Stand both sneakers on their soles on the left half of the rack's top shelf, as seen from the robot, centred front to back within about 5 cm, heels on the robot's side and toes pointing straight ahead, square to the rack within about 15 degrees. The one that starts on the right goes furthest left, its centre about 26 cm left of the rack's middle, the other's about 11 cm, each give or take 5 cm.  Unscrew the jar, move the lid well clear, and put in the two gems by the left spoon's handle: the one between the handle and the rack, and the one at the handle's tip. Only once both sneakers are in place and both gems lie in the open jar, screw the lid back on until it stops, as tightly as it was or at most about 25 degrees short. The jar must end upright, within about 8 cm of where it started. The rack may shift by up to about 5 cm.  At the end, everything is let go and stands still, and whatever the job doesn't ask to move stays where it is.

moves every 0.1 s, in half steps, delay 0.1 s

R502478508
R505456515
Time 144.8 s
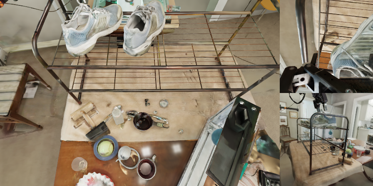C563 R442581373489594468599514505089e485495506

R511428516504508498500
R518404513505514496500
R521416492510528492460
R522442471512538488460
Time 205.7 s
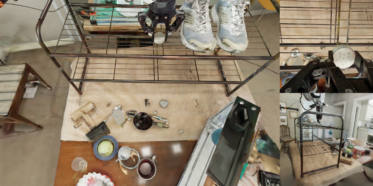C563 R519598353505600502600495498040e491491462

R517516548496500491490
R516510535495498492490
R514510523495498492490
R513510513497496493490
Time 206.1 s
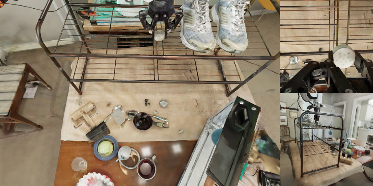C563 R520602359506600502600494496040e492490466

R514510508497496493490
R514512504497496493490
R515512502497496493490
R515514502497496493490
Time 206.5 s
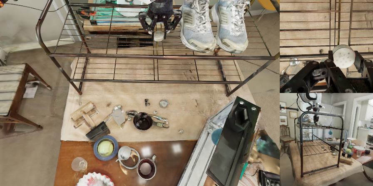C563 R520604361506600501600494496040e492490467

R516510500498496492490
R517506499498496492490
R518502497498496492490
R516500496497496493490
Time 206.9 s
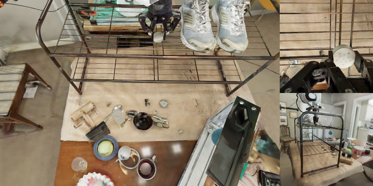C563 R520606361506600501600494496040e492490467

R516498496497496493490
R516498496498496492490
R514498497499496495490
R509498496
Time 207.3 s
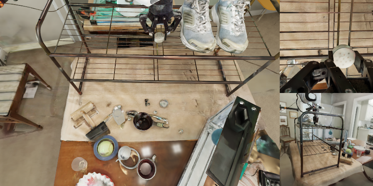C563 R521606361508600500600492497040e492490467

R509498496
R508498498
R507498497
hold
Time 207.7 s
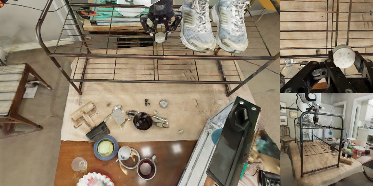C563 R522606361510600500600490498040e492490467

R496500500
R491500499
R491500499
R493500500
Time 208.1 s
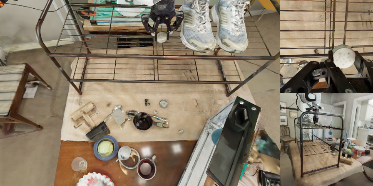C563 R523606361510599499599490499040e492490467

R495500501
R495500501
R496500502
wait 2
R497500501502500501515
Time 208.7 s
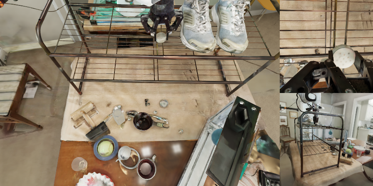C563 R522606361510599499599490498040e492490467

R497500501502500501515
R497500501502500501515
R497500501502500501509
hold
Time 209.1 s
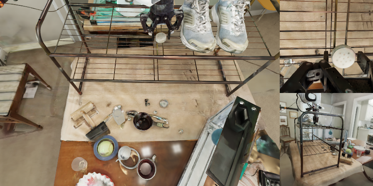C563 R522606361510600500600490498055e492490467

hold
hold
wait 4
R501476498
R501450498
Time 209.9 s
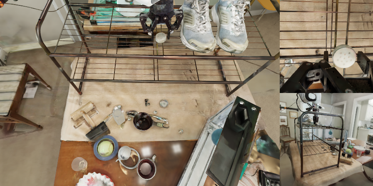C563 R522606361510600501600490498055e492490467

R497444470502504501476
R492444444504508500476
R490456433506510501479
R490480417509510501489
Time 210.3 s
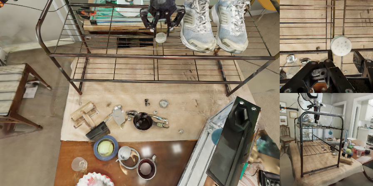C563 R521598357509600501600491497037e492491466

R494500407510512499500
R495512396513512498500
R501514418511510497500
R501512414511508497500
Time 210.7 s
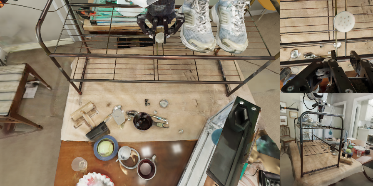C563 R519596345508600505599492491031e490493454

R501510409511510497500
R501506402512510500500
R503504418510508499500
R506516417510510499500
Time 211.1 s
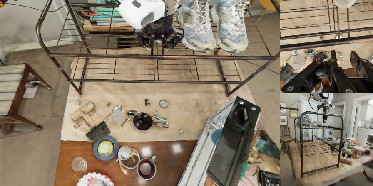C563 R517597334509599510599493486031e488498441

R508526414510510499500
R508534406512512500500
R512528423510508499500
R514548431510508499500
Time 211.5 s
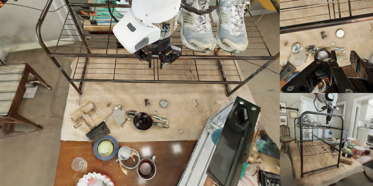C563 R515600323509599514598493481031e487505429

R517562442510510499500
R516576444511510502500
R517560457508508502500
R518568462506508501500
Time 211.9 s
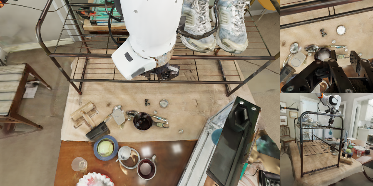C563 R514609316510598519597494476031e487514418

R520572470507508500500
R519582472507508500500
R518564478506506501500
R519570476506506501500
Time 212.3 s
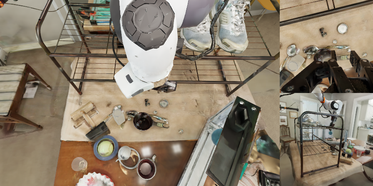C563 R515621313511597523596496472031e487523411

R520574475506508501500
R520582475506508501500
R518568478504506500500
R518572478504506500500
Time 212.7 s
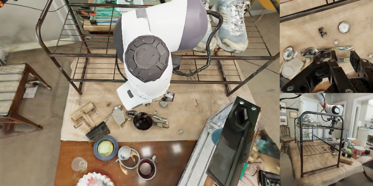C563 R515632311512596527595497468031e488531406

R519576476504508500500
R520584475506508501500
R521566478504508500500
R524572484504506500500
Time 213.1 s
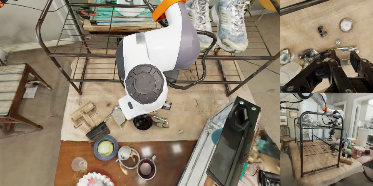C563 R515644310512595530594499465031e488540402

R525576490503506499500
R526584495
R525566494500504500500
R526570495
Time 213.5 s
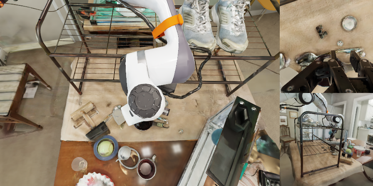C563 R516656310512594533593501463031e489548399

R528566496
R529564499
R527558502
R525544501
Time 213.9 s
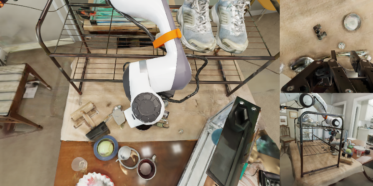C563 R517665311512593534593501463031e490553397

R522536502
R521528504
R518524504
R518522504
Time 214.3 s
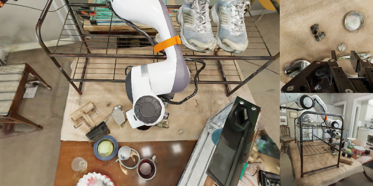C563 R518671312512593533593501463031e491556397

R518522504
R518522504
R520522505
R518518504
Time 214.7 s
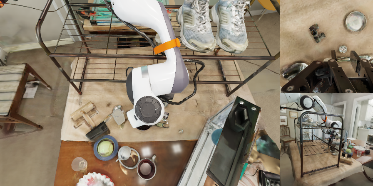C563 R519674313513593533593501463031e491557397

R518512502
R516508500
R515504498
R515502498
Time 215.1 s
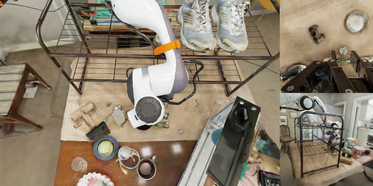C563 R519676314512593533593501463031e491557397

R517502499
R517502499
R516502500
R511498502
R505494503
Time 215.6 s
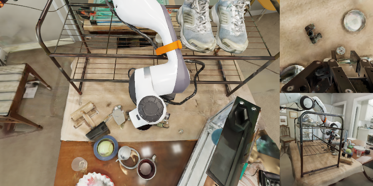C563 R521677313512594531593500462031e492557397

R499492502
R496490502
R496492502
R498494503
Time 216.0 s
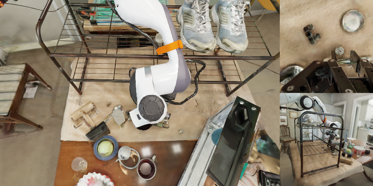C563 R521676313513594531592500462031e493556397

R501498503
hold
hold
hold
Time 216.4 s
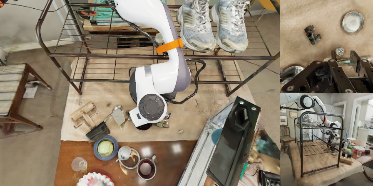C563 R521676314512594531592500462031e492556397

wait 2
R503514507
R506524513
R508530517
R508532514
R508530510
R509526505
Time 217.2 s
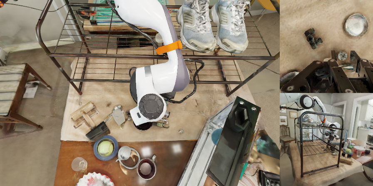C563 R521679316512594532592501462031e492556397

R508522502
R507524500
R508526498
R508528498
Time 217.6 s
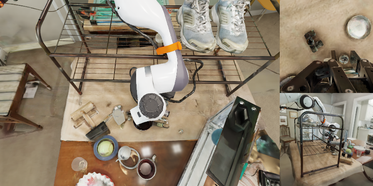C563 R521681318512594532592501462031e492556397

R508528498
R509524496
R508520495
R509516494
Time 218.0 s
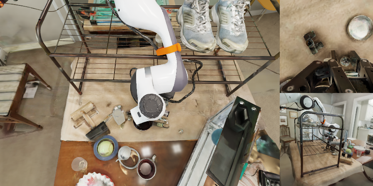C563 R521683318513594532592501462031e492556397

R507512493
R507512493
R507512493
R509512494
R507510493
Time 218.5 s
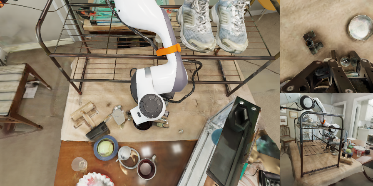C563 R521684318513594532592500462031e492557397

R507506493
R504506493
R502506497
R501506498
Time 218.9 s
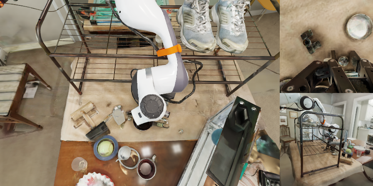C563 R522684317513594531592500462031e493557397

R500506500
R499506502
R499506502
R499506502
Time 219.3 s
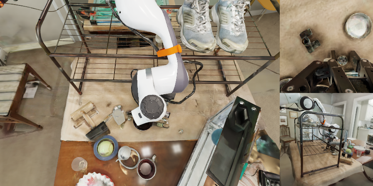C563 R522684317513594531592500462031e493558396

R499506502
R499506502
R499506502
R499506502
R499506502503500499469
R499506502503500499469
R499506502503500499471
R500506504500500500482
